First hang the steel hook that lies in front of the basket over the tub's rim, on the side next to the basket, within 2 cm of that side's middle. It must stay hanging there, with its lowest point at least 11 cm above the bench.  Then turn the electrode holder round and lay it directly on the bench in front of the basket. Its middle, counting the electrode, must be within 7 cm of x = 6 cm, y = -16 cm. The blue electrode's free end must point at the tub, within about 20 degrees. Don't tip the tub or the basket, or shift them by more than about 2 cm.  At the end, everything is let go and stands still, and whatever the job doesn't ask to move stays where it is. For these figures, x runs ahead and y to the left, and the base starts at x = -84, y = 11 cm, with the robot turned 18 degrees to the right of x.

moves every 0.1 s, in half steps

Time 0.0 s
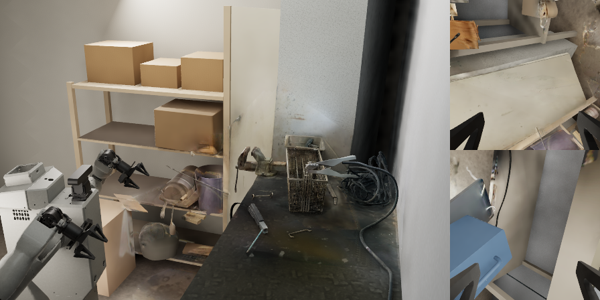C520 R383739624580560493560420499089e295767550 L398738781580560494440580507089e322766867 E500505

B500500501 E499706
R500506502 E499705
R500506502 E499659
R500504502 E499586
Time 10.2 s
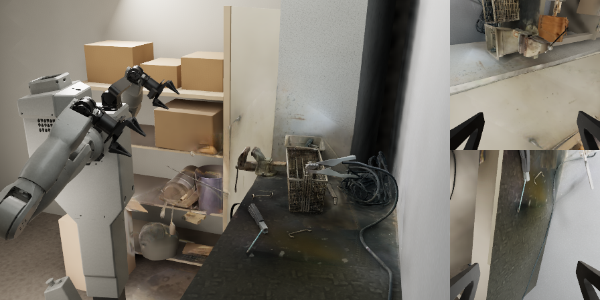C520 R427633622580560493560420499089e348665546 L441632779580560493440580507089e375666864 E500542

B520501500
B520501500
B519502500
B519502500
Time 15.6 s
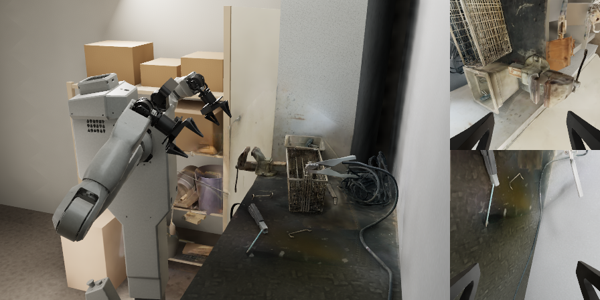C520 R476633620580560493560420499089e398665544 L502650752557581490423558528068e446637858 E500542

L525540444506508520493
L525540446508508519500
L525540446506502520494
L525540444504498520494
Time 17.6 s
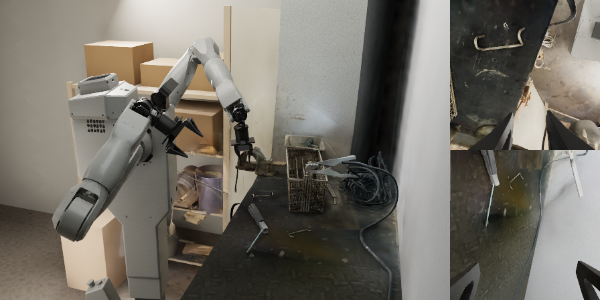C520 R476633620580560493560420499089e398665544 L524685708511599499401510496032e482577795 E500542

L536580429503478516500e553484349
L529570439503482512500e538486364
L522556452503488508500e524486383
L517542464503492506500e514486404
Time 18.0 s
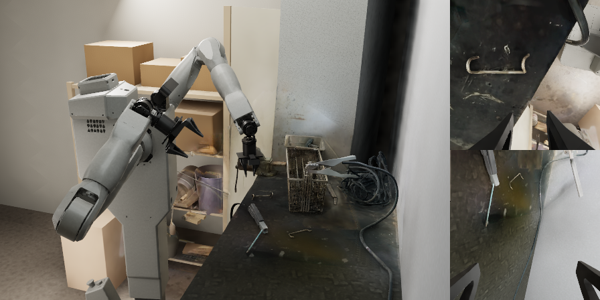C520 R476633620580560493560420499089e397665544 L529696699503600500401503486032e488575776 E500542

L510528475502496504500
L507516483
L503514490500498502500e489480445
L503512490500496502500e480470431
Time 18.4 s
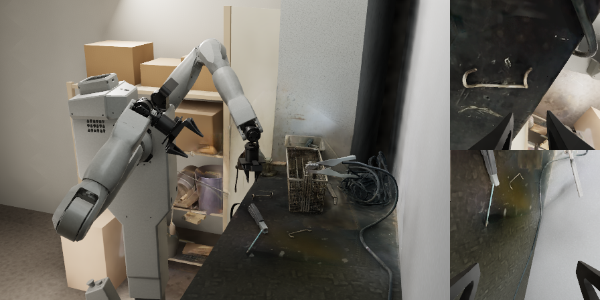C520 R476633620580560493560420499089e397665544 L531701697501600500402501483032e489575767 E500542

L503508490
L502500480500500500500
L503506488e492488459
L504504498e489488465
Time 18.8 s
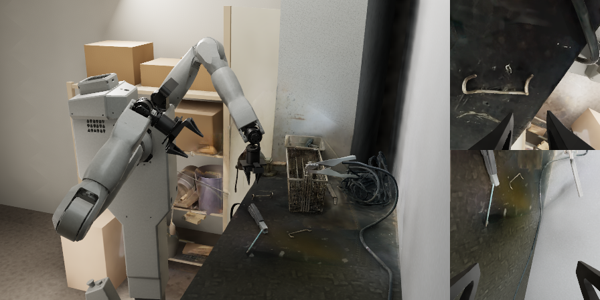C520 R476633620580560493560420499089e397665544 L532703695500600500402500481032e487572759 E500542

L500502500
L495494490
L500494500
L502496502
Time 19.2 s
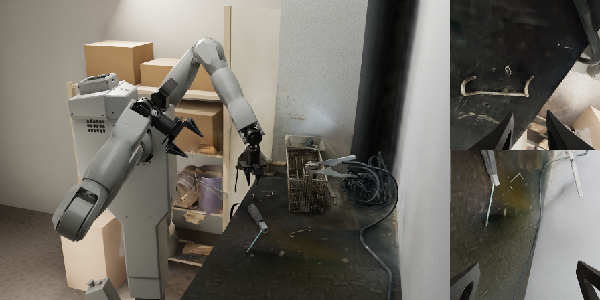C520 R476633620580560493560420499089e397665544 L531703694501600501402501482032e487572756 E500542

hold
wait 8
L500524504500502502500
L503552508500504502500
L503568508
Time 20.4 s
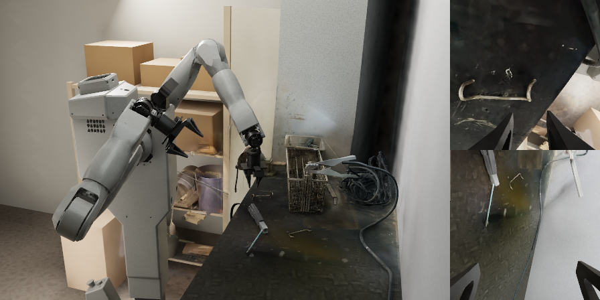C520 R476633620580560493560420499089e397665544 L532708695500600500401500483032e489574756 E500542

L499566506
L496540498500502500500
L496522498
L500512496
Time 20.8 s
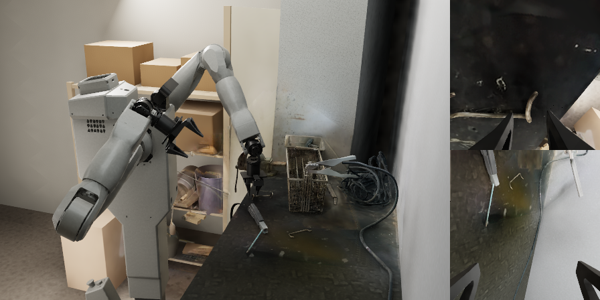C520 R476633620580560493560420499089e397665544 L532716696500600501401500484032e494579754 E500542

L500508498
hold
L498502498500502500468
L500500498500502500468
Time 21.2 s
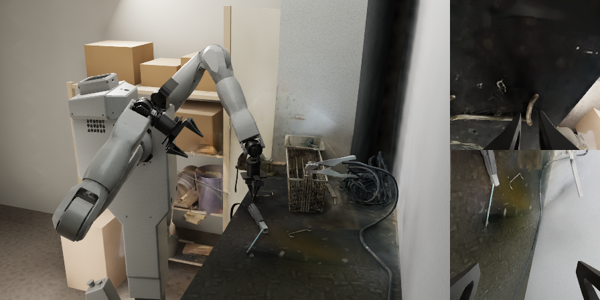C520 R476633620580560493560420499089e397665544 L532717696500600501401500484011e494579754 E500542

L500498498500500500483
L500498498500500502495
L500498500500500500495
L500498500500500500495
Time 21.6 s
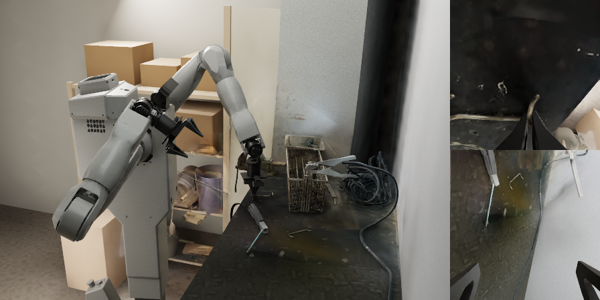C520 R476633620580560493560420499089e397665544 L532717695500600501401500484005e494579754 E500542

L500488500
L500476500
L500460500
L502446500
L504458498
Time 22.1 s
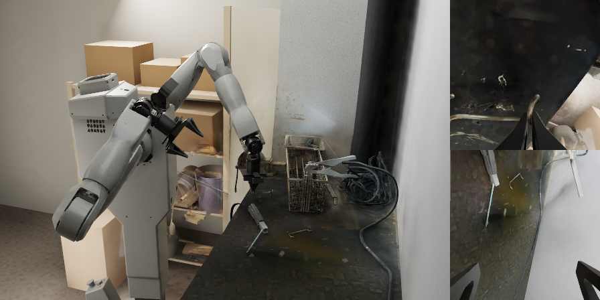C520 R476633620580560493560420499089e397665544 L532711695500600501401500484005e492576754 E500542

L504478502
L502490502
L500496502
L500494502
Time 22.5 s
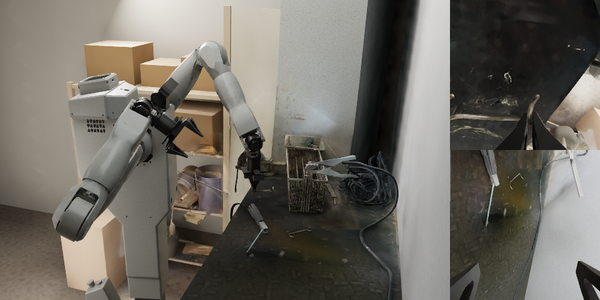C520 R476633620580560493560420499089e397665544 L532710695500600501401500484005e490574756 E500542

L500494502
L500494502
L500496502
L500496500
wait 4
L505452506498504500495
L511406511494506499495
L521374512492506495495
L527366512491506493495
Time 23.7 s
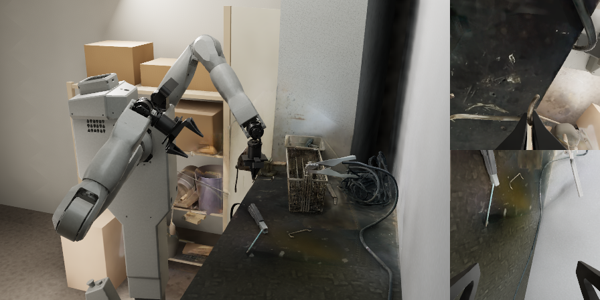C520 R476633620580560493560420499089e397665544 L533694698499600498401498489005e483568762 E500542

L523376512494506495495
L523382514494506495495e439456533
L530394521492506497495
L535406529492506497495
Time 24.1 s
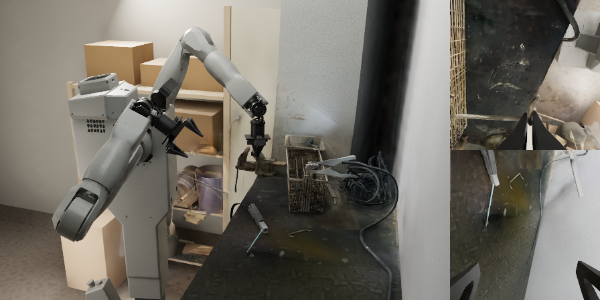C520 R476633620580560493560420499089e397665544 L537673701499600494400499494005e472562770 E500542

L550424544492506495495
L557438551492508495495
L557460553494506497495
L555476551494504499495
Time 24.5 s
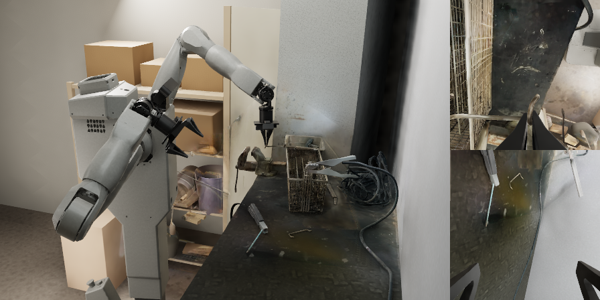C520 R476633620580560493560420499089e397665544 L547663711502599490400502499005e470562778 E500542

L550484548494506499495e518520545
L550490548494506499495e522524548
L551492552494504501495
L553492554494504501495
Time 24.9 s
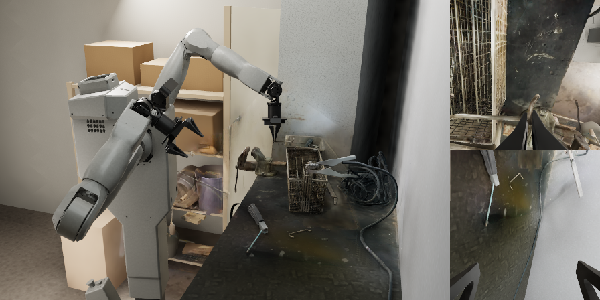C520 R476633620580560493560420499089e397665544 L557661722501599486400502503005e473566785 E500542

L535494531
L535492531496502498496
L542490541496506498495
L552488550494506499495e521528538
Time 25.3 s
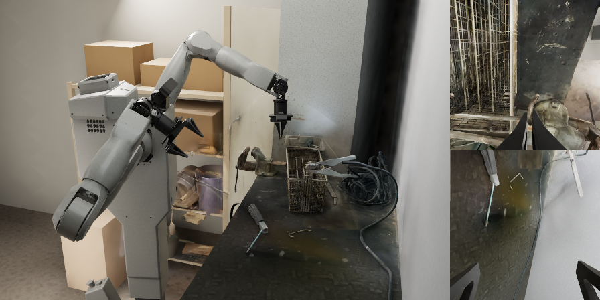C520 R476633620580560493560420499089e397665544 L565660729502599484400503507005e475569789 E500542

L535494537e517522533
L535500537494500501495
L542496543496504500495
L554488547496506498496
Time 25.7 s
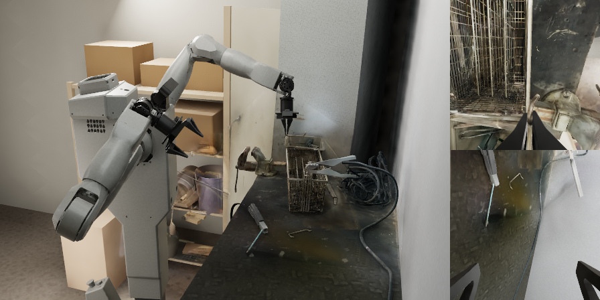C520 R476633620580560493560420499089e397665544 L572659737501598481400503509005e479574794 E500542

L552498550496504498495
L544510548e525532528
L534514539498502500496e522530526
L522510524
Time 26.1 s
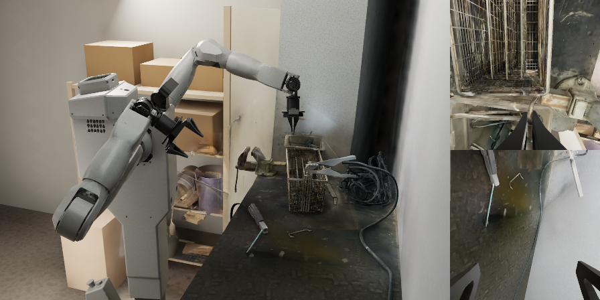C520 R476633620580560493560420499089e397665544 L580662747501598480401503511005e483579798 E500542

L519510516
L515510513
L515508511
L513508511
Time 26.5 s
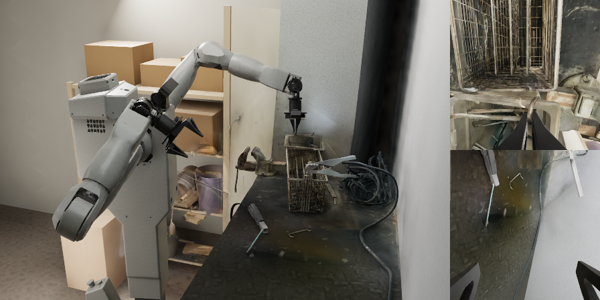C520 R476633620580560493560420499089e397665544 L583663749501598479401504511005e485581799 E500542

L511506509
L509508507
L509506509
L511506509
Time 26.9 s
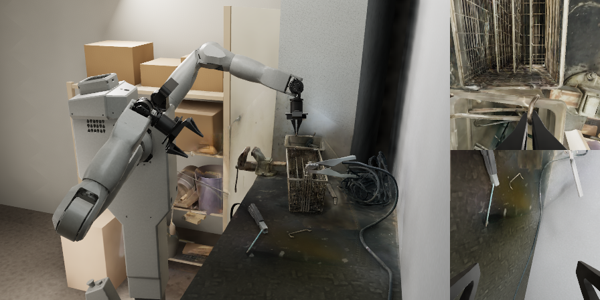C520 R476633620580560493560420499089e397665544 L585665750501598480401504511005e486583799 E500542

L509504507
L504500504
hold
L502496500
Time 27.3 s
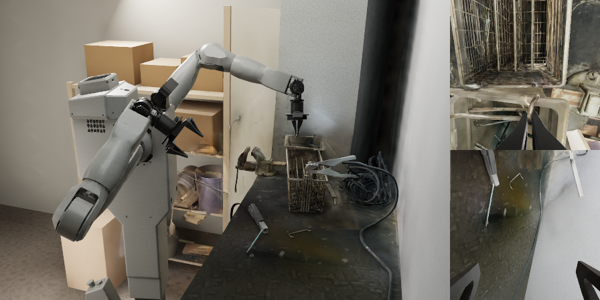C520 R476633620580560493560420499089e397665544 L585665751501598480401504511005e487584799 E500542

hold
L502496500
L502496500
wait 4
L497522510498502500496
L494542521498504500496
L492546525
L492542519500502502496
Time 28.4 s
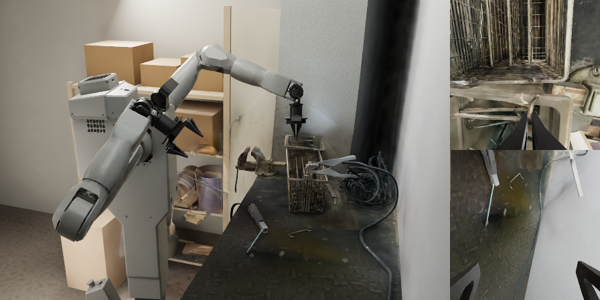C520 R476633620580560493560420499089e397665544 L585673755501598479401503513005e487586802 E500542

L495530508
L496524502
L496518504
L498514502
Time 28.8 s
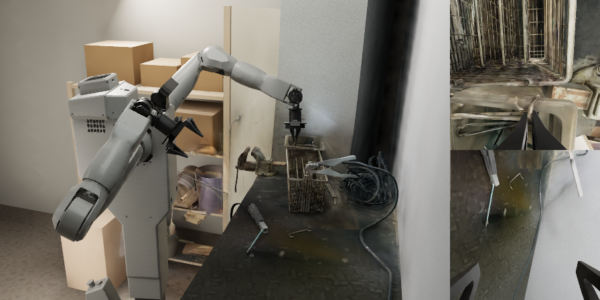C520 R476633620580560493560420499089e397665544 L584678756500598479401503514005e488588803 E500542

L500512500
L500512500
L498516500
L498516500
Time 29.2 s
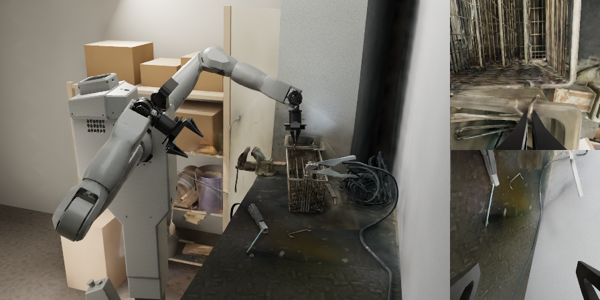C520 R476633620580560493560420499089e397665544 L585680755501598479401504514005e489588803 E500542

L498510500
L498504502
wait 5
L500500500500504502496
L500500498500506502496
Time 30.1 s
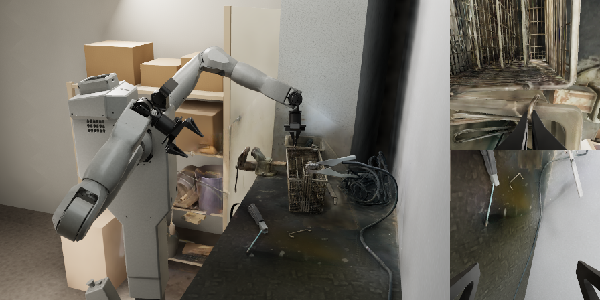C520 R476633620580560493560420499089e397665544 L584680755500598478401504515005e489589803 E500542

hold
hold
hold
hold
L498500500500502500520
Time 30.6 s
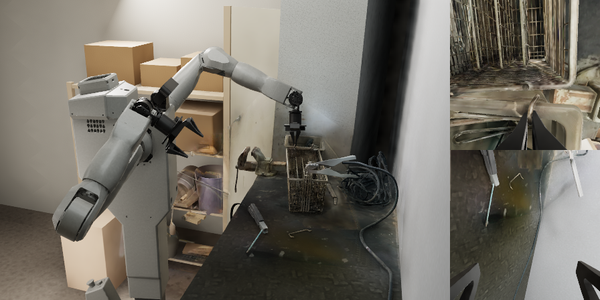C520 R476633620580560493560420499089e397665544 L585680755500598478401504516006e489589803 E500542

L498498500500500500520
L496498500500500502515
L492500499
L494500501
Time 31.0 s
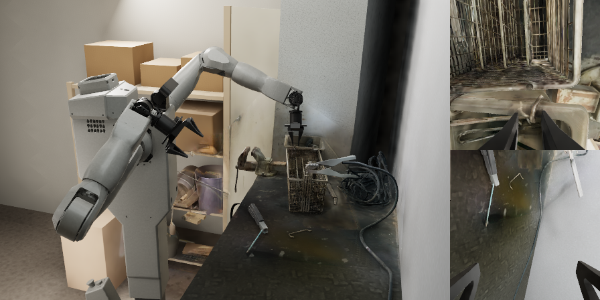C520 R476633620580560493560420499089e397665544 L585680755501598478402505517022e489589803 E500542

L496500500
L496498500
L496498500
hold
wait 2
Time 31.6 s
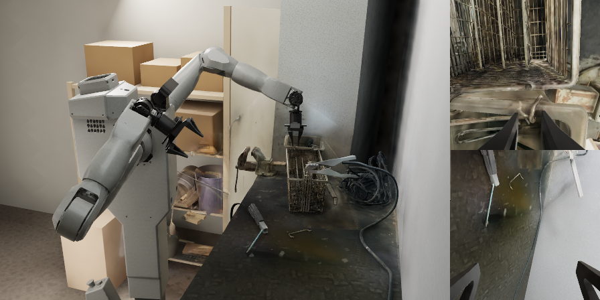C520 R476633620580560493560420499089e398664544 L585680755501598478401504517022e489589803 E500542

R519518510501498510500 L498474500
R540540519500494522500 L498448500
R542544522498492524500 L506434499
R544540520496492524494 L510422499499498490500
